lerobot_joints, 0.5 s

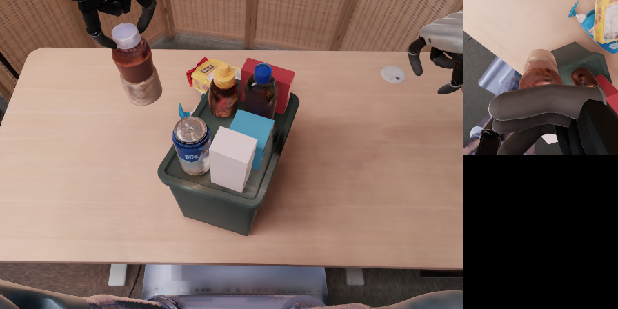R joints 82 -9 -18 -108 -117 20 63, 400 -326 410, -19 7 -98, 86 49 -13, 40, tips -28 92 114, -46 129 133, -46 75 91, -54 66 71, -70 67 55. L joints -109 -19 33 -92 130 44 -77, 416 172 477, -13 -11 -98, 70 -72 -1, 40, tips -4 91 121, 12 128 140, 18 75 88, 38 80 89, 57 85 83. Camera -1 -4 860, 48 1 -87, 3 -100 0
{"right_j1.pos": 82.1, "right_j2.pos": -8.7, "right_j3.pos": -18.5, "right_j4.pos": -108.2, "right_j5.pos": -117.3, "right_j6.pos": 20.3, "right_j7.pos": 63.3, "right_grip.pos": 40, "right_thumb_x.pos": -27.5, "right_thumb_y.pos": 91.9, "right_thumb_z.pos": 114.3, "right_index_x.pos": -45.6, "right_index_y.pos": 128.7, "right_index_z.pos": 133.3, "right_middle_x.pos": -45.8, "right_middle_y.pos": 75.0, "right_middle_z.pos": 91.0, "right_ring_x.pos": -54.2, "right_ring_y.pos": 66.4, "right_ring_z.pos": 71.3, "right_little_x.pos": -69.8, "right_little_y.pos": 67.4, "right_little_z.pos": 55.1, "left_j1.pos": -109.2, "left_j2.pos": -18.7, "left_j3.pos": 33.2, "left_j4.pos": -91.7, "left_j5.pos": 130.4, "left_j6.pos": 44.3, "left_j7.pos": -77.3, "left_grip.pos": 40, "left_thumb_x.pos": -4.1, "left_thumb_y.pos": 91.1, "left_thumb_z.pos": 120.6, "left_index_x.pos": 12.1, "left_index_y.pos": 128.1, "left_index_z.pos": 139.7, "left_middle_x.pos": 18.3, "left_middle_y.pos": 75.0, "left_middle_z.pos": 87.8, "left_ring_x.pos": 37.8, "left_ring_y.pos": 79.6, "left_ring_z.pos": 88.9, "left_little_x.pos": 56.5, "left_little_y.pos": 85.0, "left_little_z.pos": 83.5}

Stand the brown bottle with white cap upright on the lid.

{"right_j1.pos": 82.1, "right_j2.pos": -8.7, "right_j3.pos": -18.5, "right_j4.pos": -108.2, "right_j5.pos": -117.3, "right_j6.pos": 20.3, "right_j7.pos": 63.3, "right_grip.pos": 44, "right_thumb_x.pos": -27.4, "right_thumb_y.pos": 92.1, "right_thumb_z.pos": 114.1, "right_index_x.pos": -45.5, "right_index_y.pos": 127.9, "right_index_z.pos": 133.2, "right_middle_x.pos": -45.8, "right_middle_y.pos": 75.0, "right_middle_z.pos": 91.0, "right_ring_x.pos": -54.2, "right_ring_y.pos": 66.4, "right_ring_z.pos": 71.3, "right_little_x.pos": -69.8, "right_little_y.pos": 67.4, "right_little_z.pos": 55.1, "left_j1.pos": -123.8, "left_j2.pos": -19.2, "left_j3.pos": 31.5, "left_j4.pos": -86.4, "left_j5.pos": 140.6, "left_j6.pos": 46.4, "left_j7.pos": -92.2, "left_grip.pos": 0, "left_thumb_x.pos": -4.0, "left_thumb_y.pos": 91.1, "left_thumb_z.pos": 120.7, "left_index_x.pos": 12.1, "left_index_y.pos": 128.0, "left_index_z.pos": 139.7, "left_middle_x.pos": 18.3, "left_middle_y.pos": 75.0, "left_middle_z.pos": 87.8, "left_ring_x.pos": 37.8, "left_ring_y.pos": 79.6, "left_ring_z.pos": 88.7, "left_little_x.pos": 56.5, "left_little_y.pos": 84.9, "left_little_z.pos": 83.4}
